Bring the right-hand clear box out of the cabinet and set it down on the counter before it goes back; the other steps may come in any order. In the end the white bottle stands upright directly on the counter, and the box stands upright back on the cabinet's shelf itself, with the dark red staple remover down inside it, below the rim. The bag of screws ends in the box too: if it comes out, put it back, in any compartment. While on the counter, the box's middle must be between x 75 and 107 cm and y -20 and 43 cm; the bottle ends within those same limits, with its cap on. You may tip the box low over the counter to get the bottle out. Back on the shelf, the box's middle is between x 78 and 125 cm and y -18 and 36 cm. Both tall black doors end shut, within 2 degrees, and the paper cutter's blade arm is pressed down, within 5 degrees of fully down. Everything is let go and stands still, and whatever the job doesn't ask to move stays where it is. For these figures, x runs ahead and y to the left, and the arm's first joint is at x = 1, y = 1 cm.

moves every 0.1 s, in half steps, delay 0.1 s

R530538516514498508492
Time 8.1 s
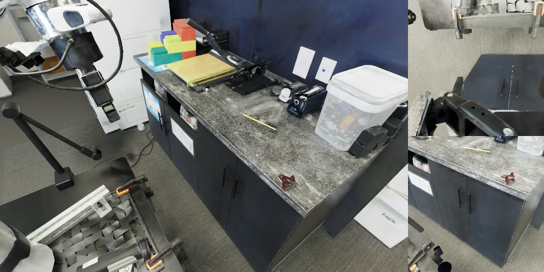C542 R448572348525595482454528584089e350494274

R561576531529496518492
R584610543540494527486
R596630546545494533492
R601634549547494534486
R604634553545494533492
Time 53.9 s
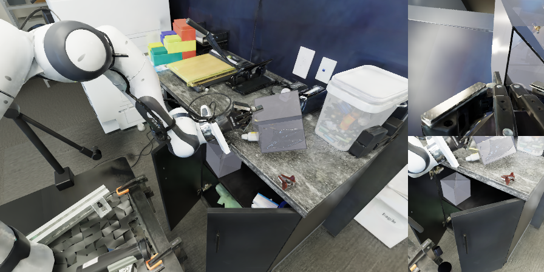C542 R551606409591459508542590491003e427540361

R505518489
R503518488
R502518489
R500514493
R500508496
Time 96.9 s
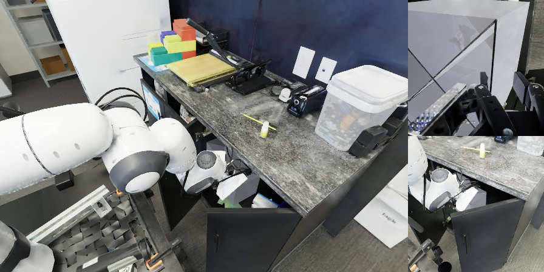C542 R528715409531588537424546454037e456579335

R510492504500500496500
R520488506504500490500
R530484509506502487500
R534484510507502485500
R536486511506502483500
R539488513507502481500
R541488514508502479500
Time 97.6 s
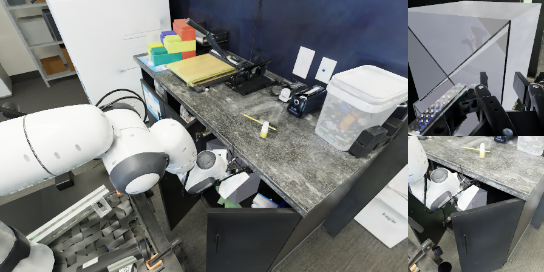C542 R533712410537584540427553457037e456581335

R543490518508500479500
R542490519507500478493
R541490521507502478493
R531494519505502484494
R519496514503500488500
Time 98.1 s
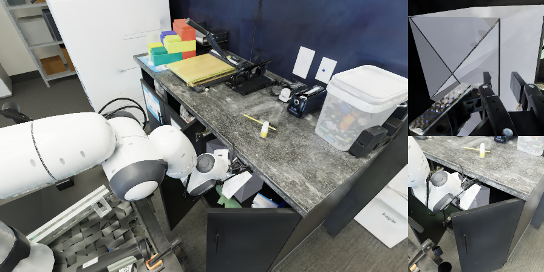C542 R539710413546578543432562460030e455586335

R513498510501500491535
R510498506500500493535
R507498504501500494533
R505500503500500496523
R502502501499500497514
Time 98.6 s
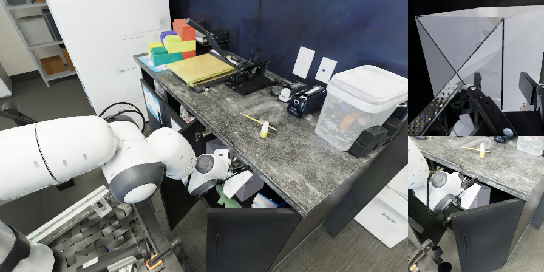C542 R541709414548576544434564461060e454588335

R500502500499500497505
hold
hold
hold
hold
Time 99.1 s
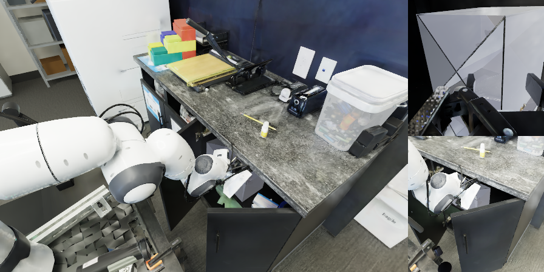C542 R541710414549575544436565460065e453589336

hold
hold
hold
hold
hold
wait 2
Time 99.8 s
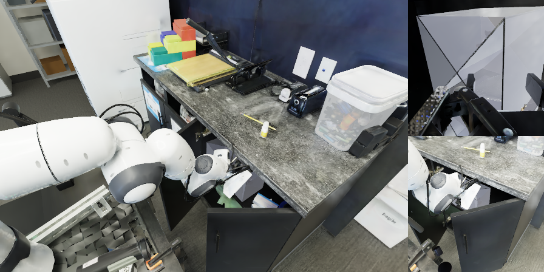C542 R541710414549576544435565460065e453589336

hold
hold
R485494493500498504515
R474488486500496507515
R457482475499496509520
R441478466499494513511
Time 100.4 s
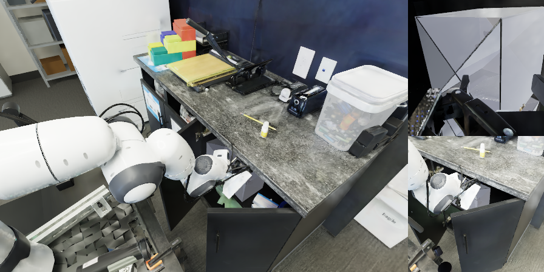C542 R540710413549576544434565461080e454587335

R427474459497494517509
R413472455494494517500
R399460451491492522491
R387450446487492528491
R378428435484494533473
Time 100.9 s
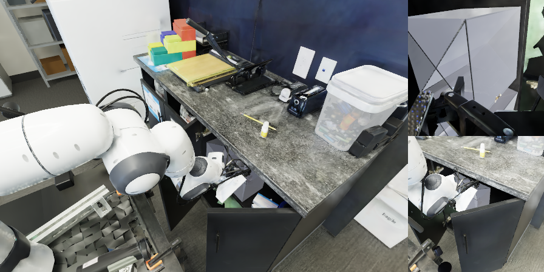C542 R529709406542581541430558458079e457574334

R374408426481496538482
R383390412478502543467
R393376403476506546478
R418362394477512545476
R436352387478518543485
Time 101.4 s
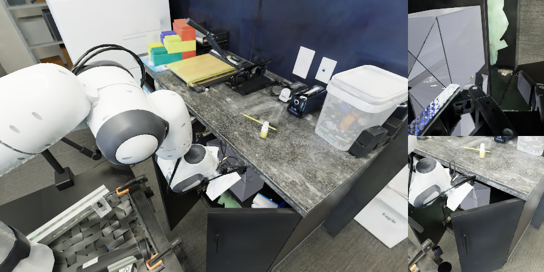C542 R516694394527591532418539457044e458548331

R450350384479522541478
R456350385478524538485
R460352387478524536479
R460354390479524534485e428352434
R460362390480526532481e428370434
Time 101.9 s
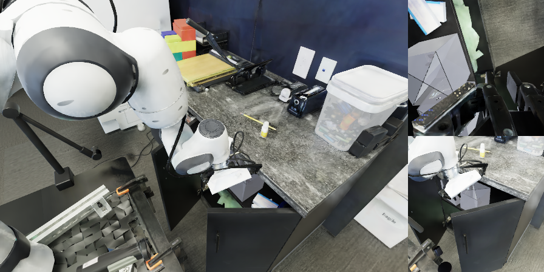C542 R515670376511598518406516470017e451521322

R463372385479528529487
R467398368481532523488
R468422359482538517494
R465450348487542513500
R462470342489546510500
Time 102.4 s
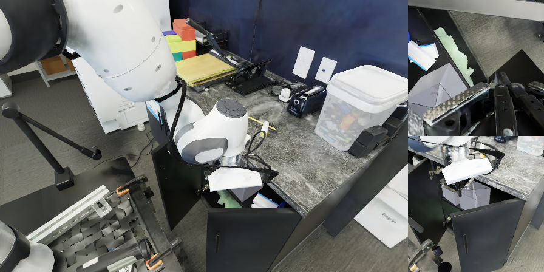C542 R515653354502600507400502495000e442505314

R464490355493548507500
R467502368494548506500
R478532415495542504500
R488562455494538501500
R493572496494530501500
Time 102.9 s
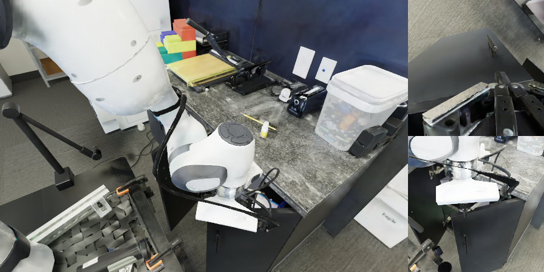C542 R513655330500600502404500527000e441503310

R499578521496522502500
R502558539497512501500e535542527
R508536547500506500500
R510516549501504498500
R509506550
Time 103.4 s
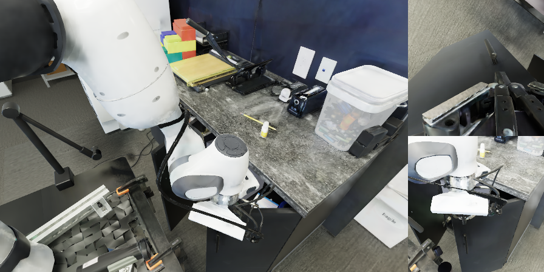C542 R512665333500600501408499539000e445508313

R506502558504504498500
R504504569507508497500
R506506584509512496500
R509508598513516494500
R519514613522522488500
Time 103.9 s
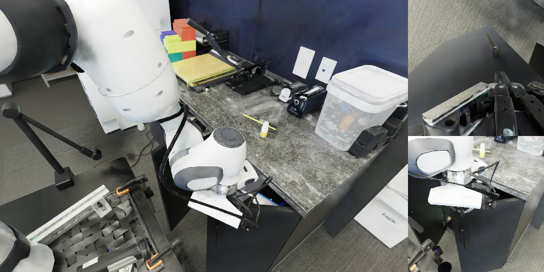C542 R513664343502600504411500546000e446510316

R526520625529524483500
R537524629533528481500
R545528627534528479500
R554528621532530480500
R562526616529530480500
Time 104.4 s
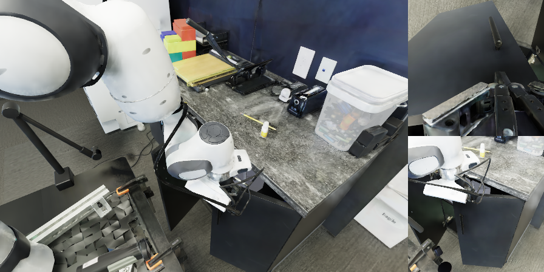C542 R519666365518596519422502563000e450516319

R564524609525528483500
R566522605524526484500
R565518595521522485500
R562516589517520487500
R557514576512518489500
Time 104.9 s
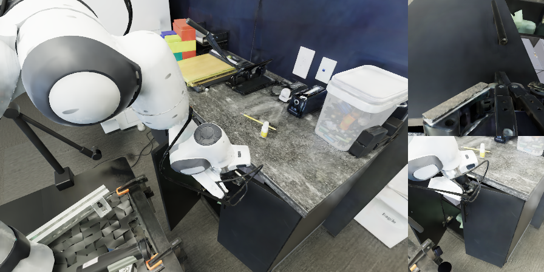C542 R530669380532591527435500576000e454527325

R552512568508516491500
R547510557504512493500
R542508550503510495500
R537508542501506498500
R533508537502504501500
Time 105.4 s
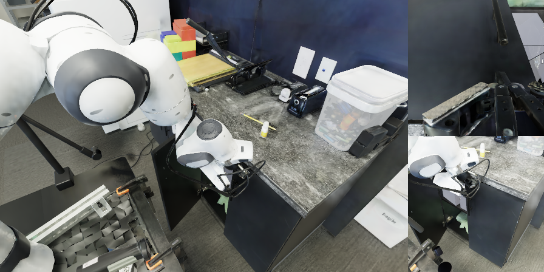C542 R538670388539588526443501582000e453533332

R522508528
R512508522
R507508516
R507506516
R506506518
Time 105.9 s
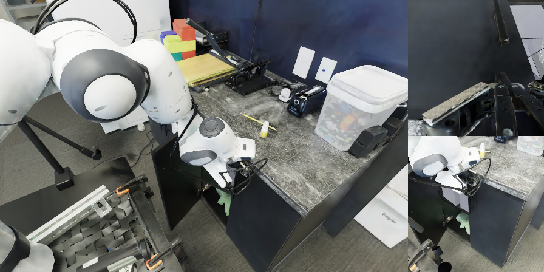C542 R540670389539588526445500583000e452535335

R507504516
R508502517
R508500517
R509500515
R509498515
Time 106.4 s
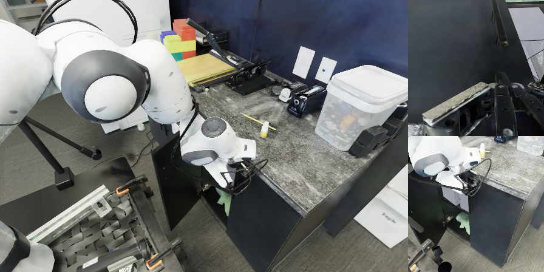C542 R539671389538589526444500583000e453535335

R509498515
R509498515
R509498515
R509498515
R509496515
R478474505496498507500
R446452497489498514500
R409432495486498522500
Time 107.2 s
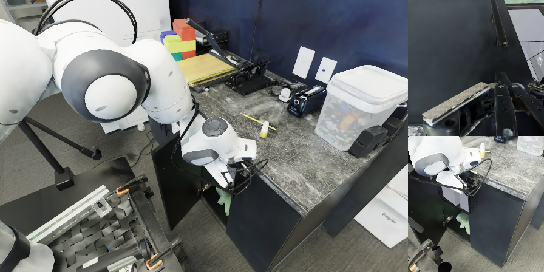C542 R539671390536590524444500583000e450533337

R376416491486500526500
R341420495486500529500
R318430492485502531500
R301444501487502532500
R293454510488502530500
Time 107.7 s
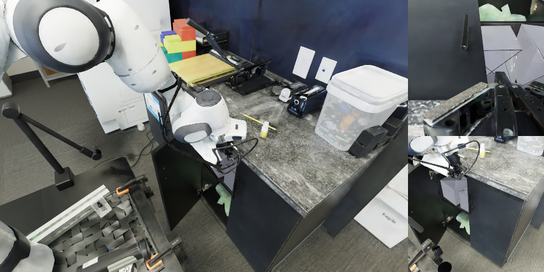C542 R520658399523595519442497582000e435521344

R292460516489502529500
R295462515489502529500
R302462515489500529500
R310462513490500527500
R322468513488500523500
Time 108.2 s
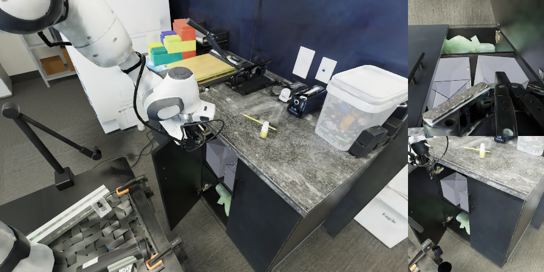C542 R486652415508598517443490582000e418511348

R331476517487500520500
R342488522487500518500e456468487
R353498528486498515500e463482496
R375518523487498513500
R396532520488500511500
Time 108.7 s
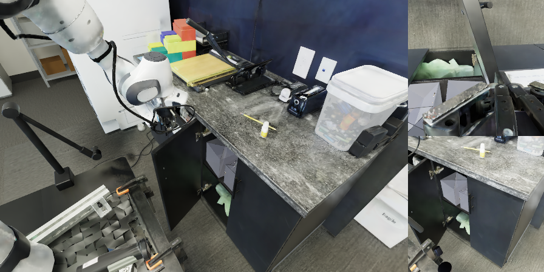C542 R457649429498599514444487582000e409508350

R433566498489500507500
R463600479490500505500
R493600462491500504500
R513588456494502501500
R525556457
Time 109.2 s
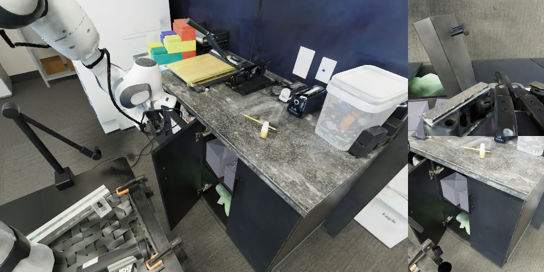C542 R449661430495599509444490582000e407513354

R527530458
R529510457502500501500
R530504453503498499500
R538504443505498496500
R544504433507498493500
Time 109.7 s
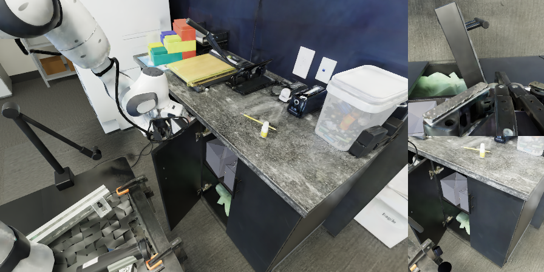C542 R456664427497599510445490583000e412516355

R565508423509500489500
R581508416510500487500
R598510415510500487500
R609510417508500486500
R613512425510500485500
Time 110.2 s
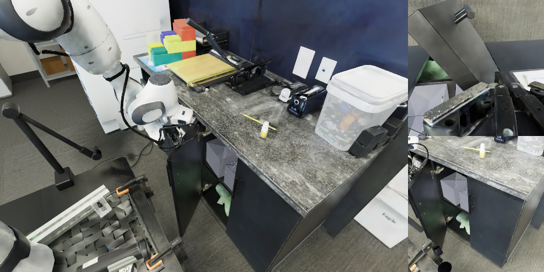C542 R473665420506598517445489582000e419517352

R615516430511500483500e584514460
R613520448513500480500
R613524462514500478500
R610526482514498474500
R607526494514498471500
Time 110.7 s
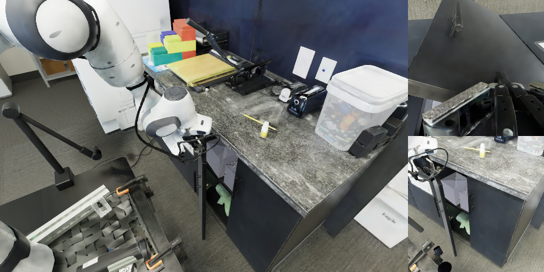C542 R497666413519595525446489583000e431522348

R596526506509498470500
R587526512506498471500
R574522518502496475500
R565520517498494480500
R554514515495494485500
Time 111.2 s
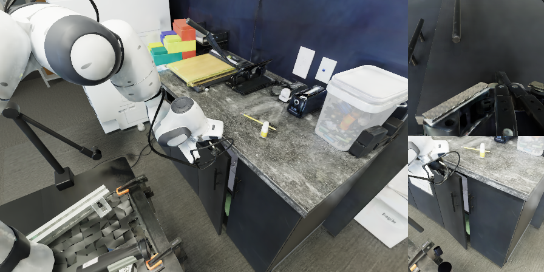C542 R514670416534590529446494584000e437532350

R544510513493494489500
R534510510494496491500
R527512505493496496500
R514512497
R514508497
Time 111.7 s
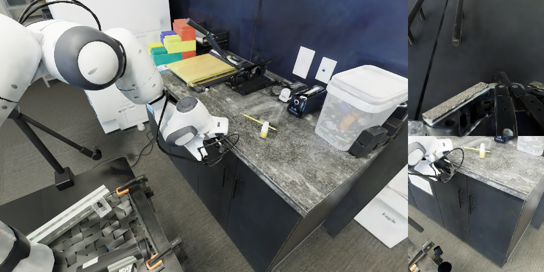C542 R520670419538588527443499582000e435537354

R515504495
R515502495
R515502495
R515502495
R515502495
R515502495
R515502495
R515502495
R515502495
R515502495
R515502495
R493480481497502501500
R470456465495502504500
R449430457494500506500
R428406445494500510500
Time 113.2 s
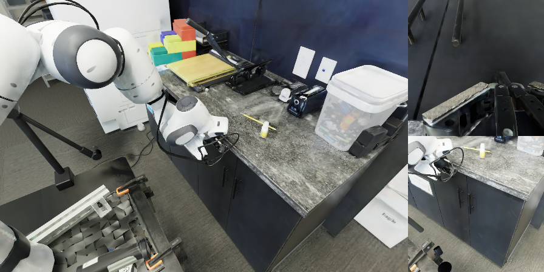C542 R519668420539588527443500582000e433534354

R416380457496498510500
R405366467497498508500
R411342496502496501514
R416326521507494497500
R415326530507494497500
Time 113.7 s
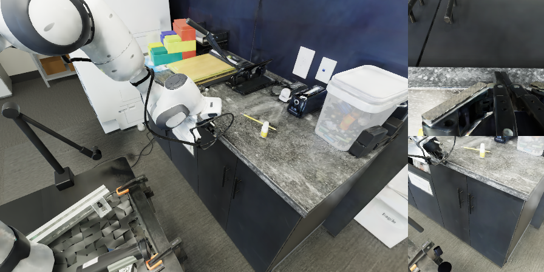C542 R511643426541586531440500580012e422519352

R420334530507494497494
R425342526507494497493
R429350526505494496495
R435354525506494494500
R439358526504494493500
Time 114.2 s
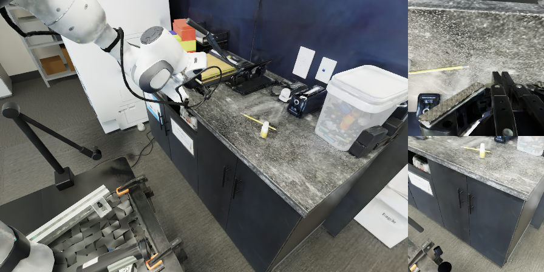C542 R502608443546579541436498577007e404505347

R443362528504494493500
R448364531504494493500
R453364537504494493506
R460366541504494493506e472466459
R465376549503494492506e480478471
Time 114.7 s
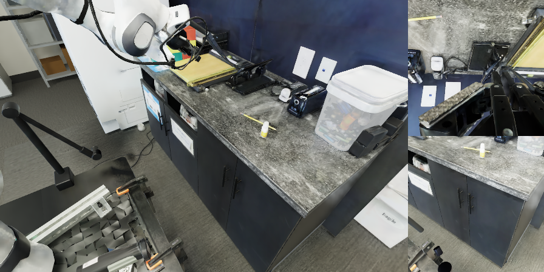C542 R492574458551570550431498573013e391499343

R470386552503496492500
R477414566504500490500
R483438579504502490500
R492468599503506488500
R502492614502510485500
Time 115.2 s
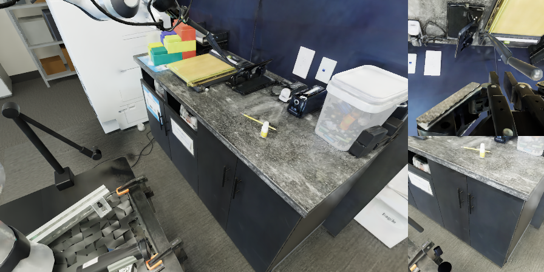C542 R483550476553562558428496570014e386501345

R510506627503512483500
R520512633503512483500
R535522591501512487500e530594580
R547528546500510493500
R555530506497508498500
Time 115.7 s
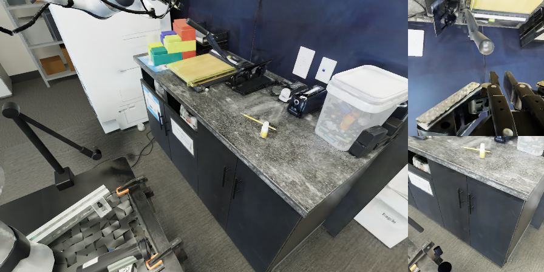C542 R476546500560553560430499571014e385514357

R556524486494508501500
R553520476493506503500
R544522475493506503500
R534522479495504504500
R520518484
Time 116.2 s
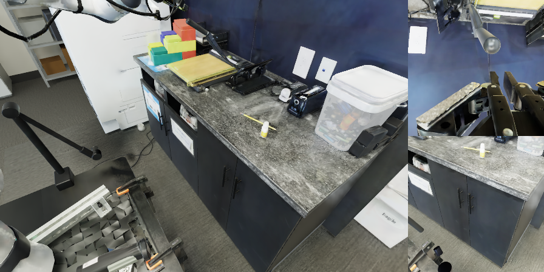C542 R483548499562553558432500573014e387517360

R504510490
R492502495
R489498495
R492500495
R497502493
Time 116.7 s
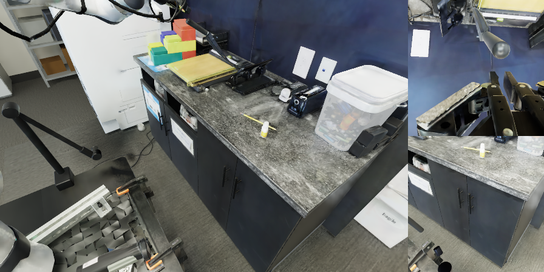C542 R483549499561554558432499573014e389517360

R499504494
R499506494
R499506494
R499504494
R500502496
hold
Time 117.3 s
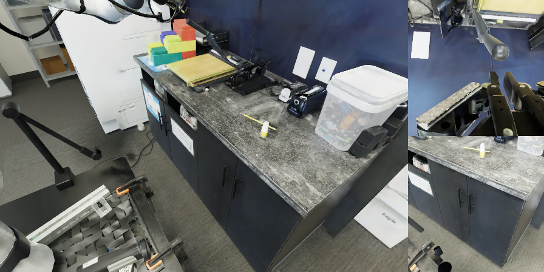C542 R483550498561555557432499573014e389517359

R501496498
R503496499
R503496499
hold
hold
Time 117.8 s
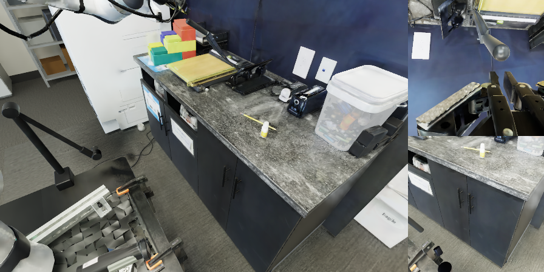C542 R483549498561555557432499573014e389516359

hold
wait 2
R519510519498500499500
R537522535
R555534548496500502500
R569542562495502504500
